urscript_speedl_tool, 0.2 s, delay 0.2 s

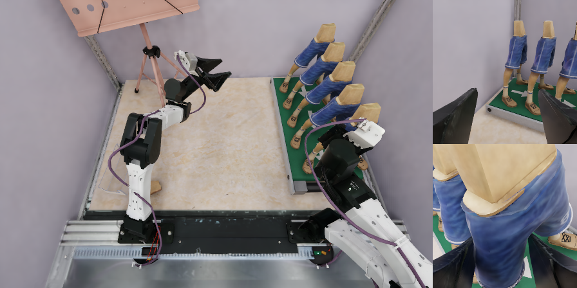R 374 594 367, 63 5 78, 76 19 -62, 59. L 2 557 641, 80 -45 40, 44 -1 -90, 69. Camera 860, -3 87 50, 100 4 0

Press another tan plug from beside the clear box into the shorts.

speedl(in_tool([0.000, 0.000, 0.000, 0.00, 0.00, -0.01]), a=5) # right
rq_move(205) # right
speedl(in_tool([0.000, 0.000, 0.000, 0.00, 0.00, 0.00]), a=5) # left
rq_move(66) # left
